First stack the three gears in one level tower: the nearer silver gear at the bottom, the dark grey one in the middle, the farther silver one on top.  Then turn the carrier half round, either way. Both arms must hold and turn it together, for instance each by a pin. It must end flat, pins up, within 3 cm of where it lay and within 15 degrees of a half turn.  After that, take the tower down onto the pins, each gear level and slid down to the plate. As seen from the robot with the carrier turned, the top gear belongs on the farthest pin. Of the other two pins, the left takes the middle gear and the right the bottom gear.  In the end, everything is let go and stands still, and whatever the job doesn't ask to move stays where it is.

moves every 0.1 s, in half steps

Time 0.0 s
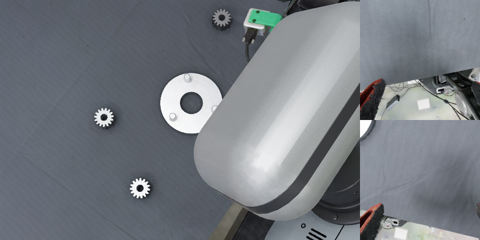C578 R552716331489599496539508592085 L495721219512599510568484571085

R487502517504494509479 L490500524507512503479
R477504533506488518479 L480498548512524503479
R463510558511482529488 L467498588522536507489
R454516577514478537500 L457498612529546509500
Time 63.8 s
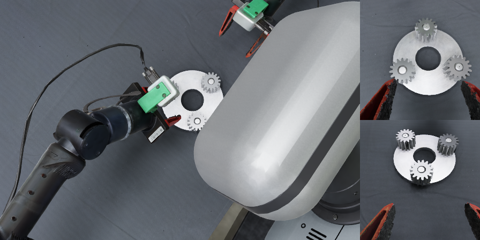C578 R531717335449562440424500565063 L498715304555574538558499419063

hold
hold
hold
hold
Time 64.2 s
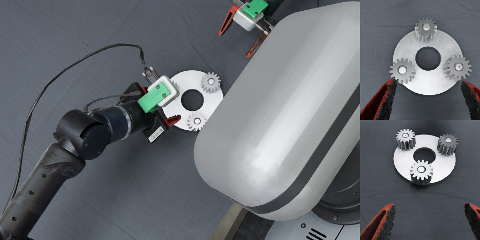C578 R531717335449562440424500565063 L498714304555574538558499419063

hold
hold
hold
hold
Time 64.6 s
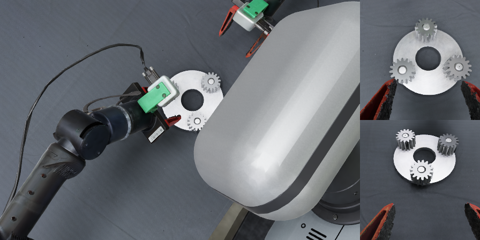C578 R531717335449562440424500565063 L498714304555575538558499419063

done
